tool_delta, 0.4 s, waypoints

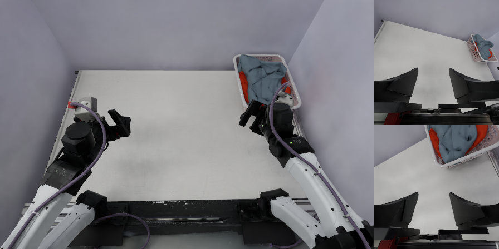R 264 664 426, 2 52 85, 93 29 -20, 88. L -231 609 382, 11 25 96, 95 -31 -3, 88. Camera 858, 2 85 52, 100 -2 0

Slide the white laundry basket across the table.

R508495535491488484487
